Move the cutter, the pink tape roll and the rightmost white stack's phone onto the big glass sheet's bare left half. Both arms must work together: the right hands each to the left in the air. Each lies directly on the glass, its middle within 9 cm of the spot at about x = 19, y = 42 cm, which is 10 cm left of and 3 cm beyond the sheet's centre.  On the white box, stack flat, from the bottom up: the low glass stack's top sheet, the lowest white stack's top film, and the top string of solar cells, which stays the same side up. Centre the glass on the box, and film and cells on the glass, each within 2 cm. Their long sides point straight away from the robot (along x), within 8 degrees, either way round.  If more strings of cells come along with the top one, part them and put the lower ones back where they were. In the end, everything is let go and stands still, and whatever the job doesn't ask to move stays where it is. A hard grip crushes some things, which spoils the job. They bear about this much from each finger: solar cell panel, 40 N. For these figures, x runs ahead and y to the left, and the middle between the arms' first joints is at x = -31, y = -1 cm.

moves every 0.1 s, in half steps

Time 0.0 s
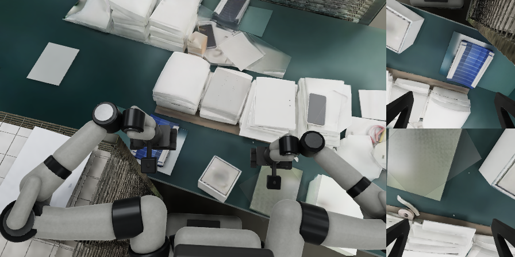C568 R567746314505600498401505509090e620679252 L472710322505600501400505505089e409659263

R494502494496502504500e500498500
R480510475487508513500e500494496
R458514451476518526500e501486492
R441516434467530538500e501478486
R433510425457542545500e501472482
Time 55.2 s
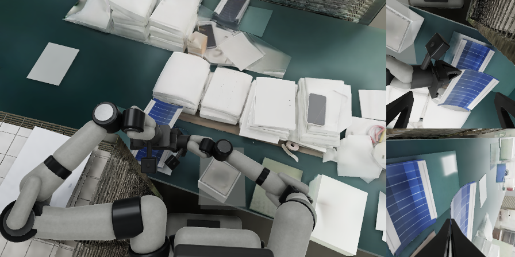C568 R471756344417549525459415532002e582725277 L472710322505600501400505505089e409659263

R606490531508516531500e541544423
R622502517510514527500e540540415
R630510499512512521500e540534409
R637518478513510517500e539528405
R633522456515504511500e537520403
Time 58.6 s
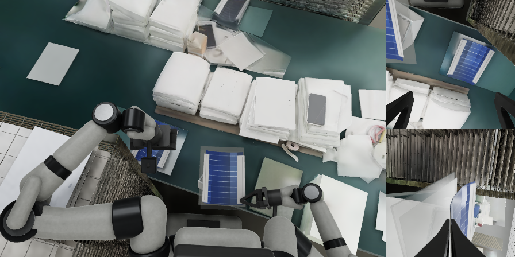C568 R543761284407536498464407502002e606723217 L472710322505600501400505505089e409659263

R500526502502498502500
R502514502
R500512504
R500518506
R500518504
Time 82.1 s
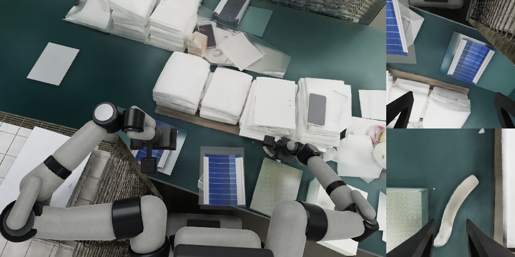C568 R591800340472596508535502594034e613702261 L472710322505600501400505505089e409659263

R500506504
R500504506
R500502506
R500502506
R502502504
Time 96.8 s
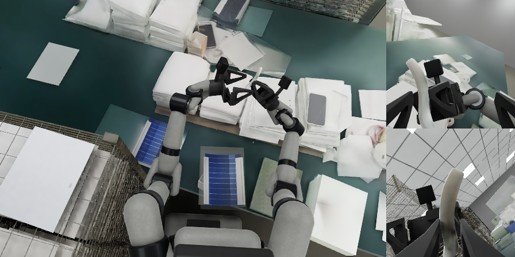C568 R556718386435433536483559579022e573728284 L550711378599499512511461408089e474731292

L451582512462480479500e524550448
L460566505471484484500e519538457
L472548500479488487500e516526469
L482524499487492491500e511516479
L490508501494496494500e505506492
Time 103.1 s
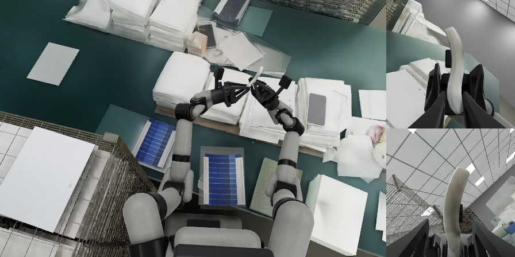C568 R556717386435433536483559579047e573729284 L554723382597494525516440422019e484734287

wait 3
R504504498 L498498500
R508506497 L494494502
R508508497 L492492505
R508508495 L492492503
R510508495 L490492503
R510510495 L488494505
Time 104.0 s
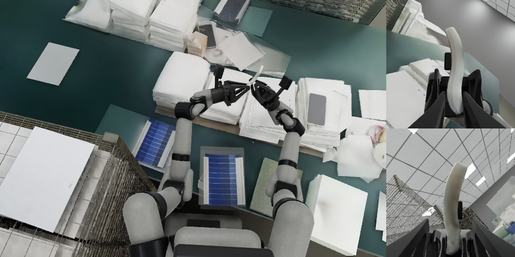C568 R557717385435433536483559579047e573729284 L553722383597494524516440422019e484734288

R510512495 L490490505
R510510495 L490490503
R510510495e518496495 L490492503
R512512495e520496495 L488492505
R512512497 L488490505
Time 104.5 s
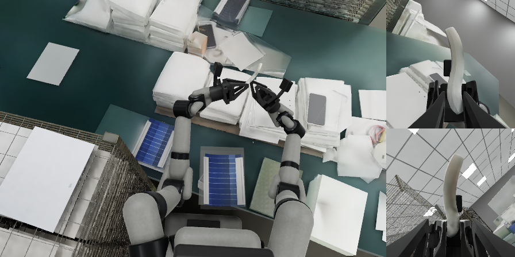C568 R558719384435432535481559579047e576728283 L552720384597494524516440422019e484733289

R512508499 L488492503
R508504499 L492498501
R506502500 L494500500
R504500500 L494500500
R506500500 L494498500
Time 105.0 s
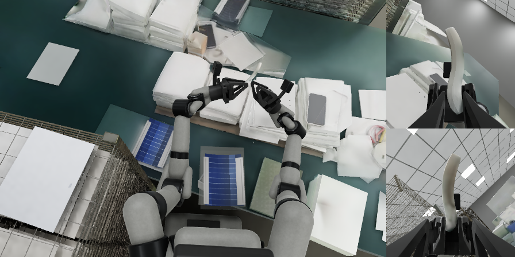C568 R559721384435433536482559579047e576728282 L551719384597493524516440422019e484733289

L494498500
L496500500
hold
hold
L489502511500494500490e500500500
L463514541500482506490e502498502
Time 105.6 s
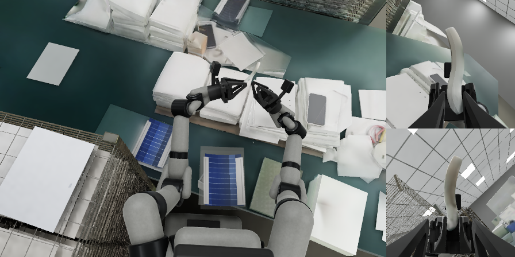C568 R559721384435433536482559579047e576728282 L549720385596494526517439422019e483732290

L422532584497462512490e504494506
L376550617495442520490e507492510
L339562628492430525490e509488511
L298578623486420527490e511486513
L265598601480412527490e513486511
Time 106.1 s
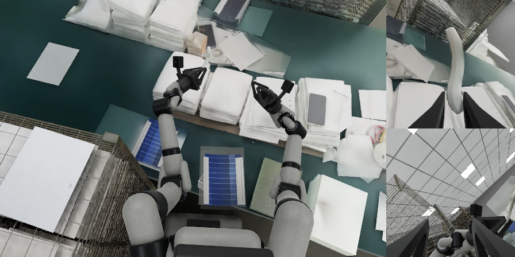C568 R559721384435433536483559579047e576728282 L514734412571513569562441447019e484731292

L244614564474408530490e513486511
L239630517466408530490e515484511
L249636468462412529490e517484509
L272638424458416527490e517484509
L308636387454424523490e517484507
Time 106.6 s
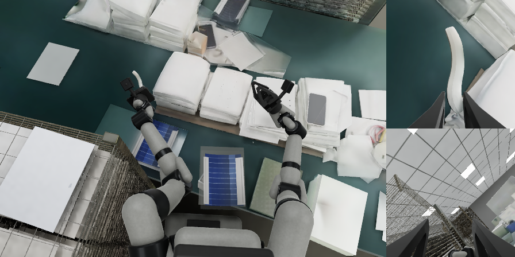C568 R559721384435433536483559579047e576728282 L440772407486553584585463538019e487727294

L350626366453432521490e518484505
L390608359457442519490e518486503
L428588367461454515490e516486503
L456566387467464512490e514488501
L476544417475476510490e510492501
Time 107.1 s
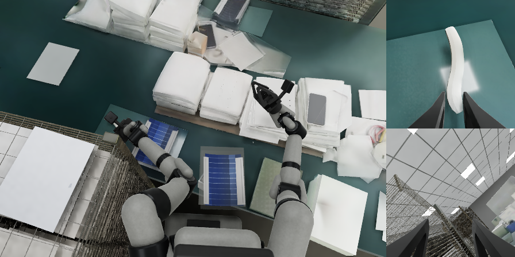C568 R559721384435433536483559579047e576728282 L415796373447572545561495579019e490724294

L493522454486486507490e508494501
L499504486494494504490e504496502
L504498502
L502496504
hold
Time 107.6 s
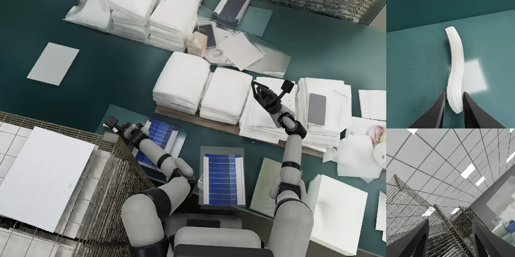C568 R559721384435433536483559579047e576728282 L415798369444573540557499582019e491724295

hold
hold
hold
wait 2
L500510500
L500520500
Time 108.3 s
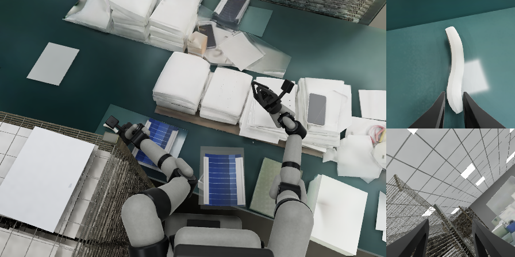C568 R559721384435433536483559579047e576728282 L415799369444573539557500582019e491723295

L500516500
L492506501
L494506500
L498508502e495490508
L496504502e495488508
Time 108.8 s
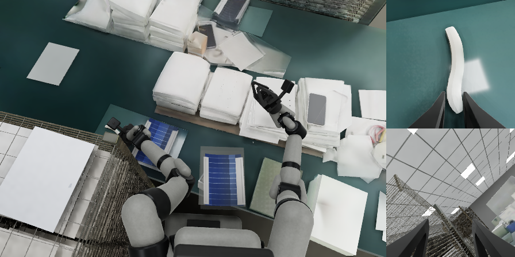C568 R559721384435433536483559579047e576728282 L416803369444573539557501582019e489724295

L496498504
L496496504
L494500502502502500527
L494500502502502500527
L494500500500500500523
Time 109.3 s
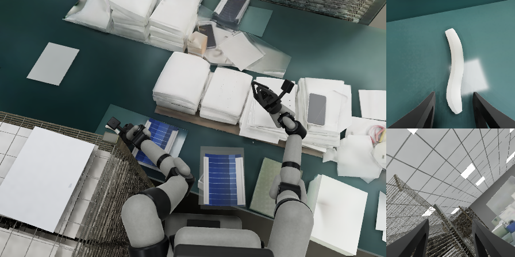C568 R559721384435433536483559579047e576728282 L416803369444573539558500582043e489723295

L496500500500500500505
hold
L496498500
L496498500
L500486500
L502474498
L506468496
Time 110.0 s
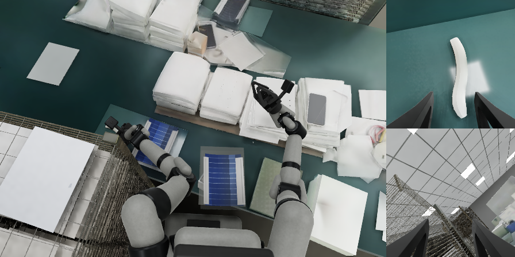C568 R559721384435433536483559579047e576728282 L414799369443572540557501582044e490722296

L514474499e527472510
L514476497e525470510
L510472501
L508482505
L508496501
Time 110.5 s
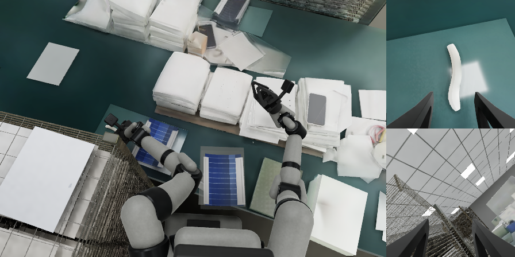C568 R559721384435433536483559579047e576728282 L415793369443572540558500582044e495718297

L506506496
L506506494
L506506494
L504506496
L502506496
L502504496
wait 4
R500502498498500498500e500504496
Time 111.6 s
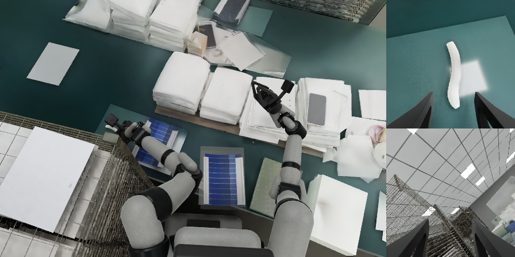C568 R559721384435433536483559579047e577729282 L416793369444572540558500582044e495717297

R506512496495502492500e501510488
R513526489489504485500e504520476
R523548480480506477500e507532459
R530566470476510470500e506540447
R539582463471514462500e506544437
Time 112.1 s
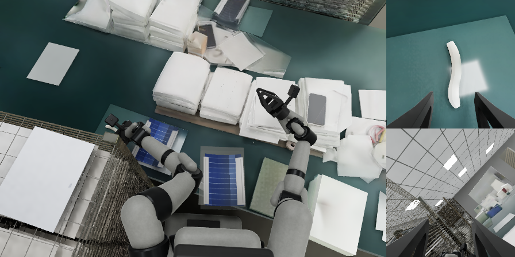C568 R565728380427451547499570572047e578734274 L416794369444572540558500582044e495717297

R549592452467518454500e505544431
R558600442462520451500e505542423
R567604431460522447500e502538420
R573604423458526445500e500534420
R576594416458528447500e498528420
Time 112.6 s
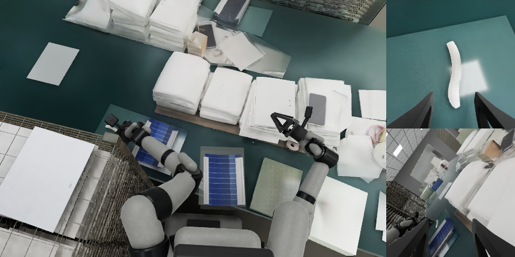C568 R582751365429504570546578542047e579743257 L416794369444572540558500582044e495717297

R576584412460526451500e499522426
R572570413463524455500e499516434
R561552422469520460500e498510444
R544536439478514469500e497508458
R525524462485510481500e498504474
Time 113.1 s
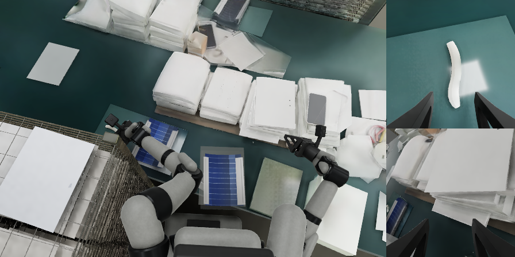C568 R597763348449542575575565515047e578746244 L416794369444572540558500582044e495717297

R511514481491504493500e499502488
R502504494
R500502496
R498502496
R498502496
hold
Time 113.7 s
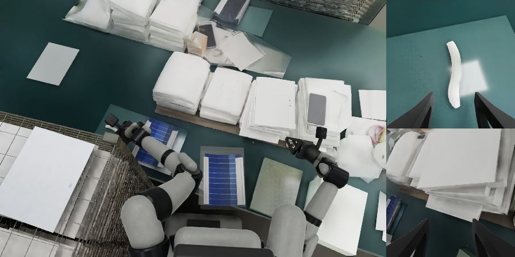C568 R599765346452547574577562511047e578746242 L416794369444572540558500582044e495717297

hold
hold
R506514500498504494500e494504496
R520548505495512480500e482508495
R537588509491522465500e463516493
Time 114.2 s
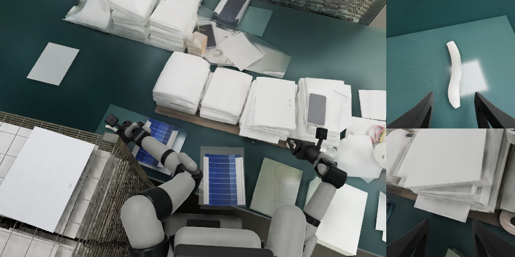C568 R603770347462553575584554505047e576747242 L416794369444572540558500582044e495717297

R541612507489528453500e449520490
R544612501488532445500e441520488
R538594497490530445500e439518490
R528566496494524448500e443514492
R516540497499518458500e453510493
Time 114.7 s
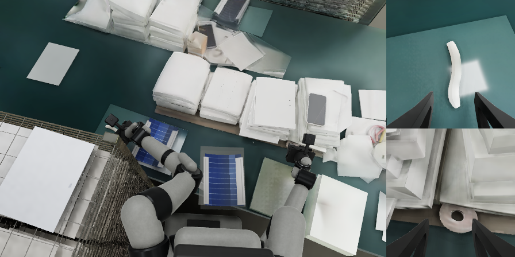C568 R613791347510566575598508481047e564751239 L416794369444572540558500582044e495717297

R506522498500512474500e470506496
R498512500499506492500e486502499
R498504502
hold
hold
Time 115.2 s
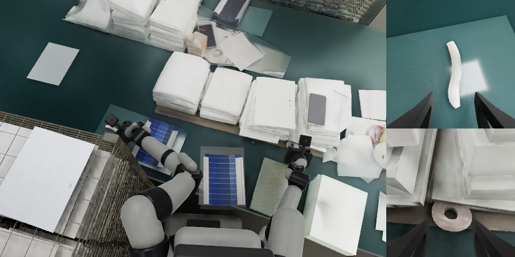C568 R614793347517565574597501477047e561752239 L416794369444572540558500582044e495717297

hold
R496502502
hold
hold
hold
R500504502500500500522
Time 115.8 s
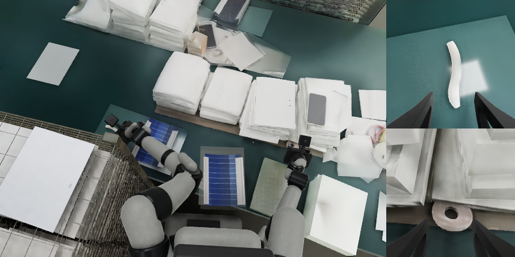C568 R613794347517565574597501476047e561752239 L416794369444572540558500582044e495717297

R502508504500500500522
R505516510500500500513
R505520514
R503516514
R503516512
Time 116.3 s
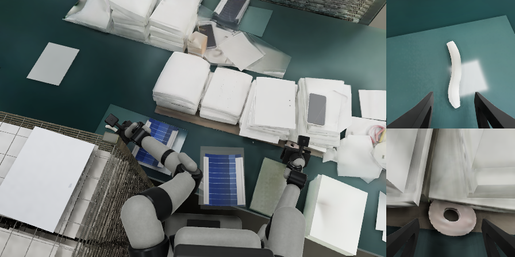C568 R614799348517565574597501476068e561752241 L416794369444572540558500582045e495717297

R505514514
R505508510
R505504508
R505504510
R503504508
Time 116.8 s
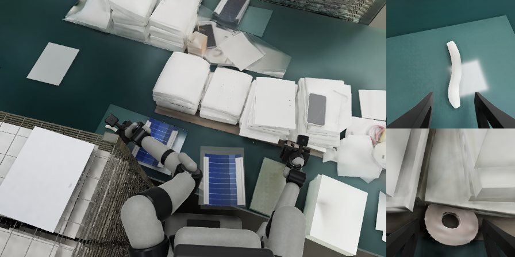C568 R615802350517565574597501476068e562752243 L416794369444572540558500582045e495717297

R502502506
R502500504
R502500504
R502500502500500498460
R502500500500500500460
